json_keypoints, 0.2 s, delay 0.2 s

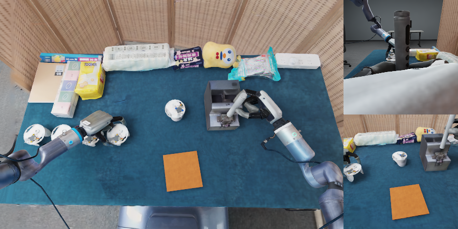R 491 -168 220, -9 100 4, 100 9 -2, 19, tips 2 99 118, -11 118 144, -13 82 82, -29 80 72, -47 77 73. L 397 265 68, -23 -60 -77, 93 -36 0, 85, tips -2 73 143, 11 148 154, 20 77 85, 31 83 75, 48 83 70. Camera 215 17 829, 35 5 -94, 9 -100 -1
{"right": {"points": [502.5, -287.6, 215.7, 472.2, -170.0, 220.3, 510.7, -166.4, 219.7], "thumb": [1.6, 98.9, 117.7], "index": [-10.5, 118.0, 144.4], "middle": [-13.3, 82.0, 81.8], "ring": [-28.9, 79.7, 72.4], "little": [-47.5, 76.9, 72.6]}, "left": {"points": [423.8, 336.5, 160.0, 445.4, 246.0, 68.0, 347.7, 283.6, 67.6], "thumb": [-1.7, 73.0, 143.0], "index": [11.0, 148.4, 154.3], "middle": [19.6, 77.1, 84.8], "ring": [30.6, 83.0, 74.6], "little": [47.6, 82.9, 69.9]}}

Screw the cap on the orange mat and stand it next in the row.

{"right": {"points": [503.3, -289.5, 213.7, 482.6, -171.0, 218.2, 502.5, -169.2, 217.9], "thumb": [1.6, 98.9, 117.8]}, "left": {"points": [423.0, 336.8, 149.3, 431.4, 250.6, 57.1, 357.1, 280.0, 57.5], "thumb": [-1.7, 72.6, 143.2], "index": [11.0, 148.3, 154.3]}}
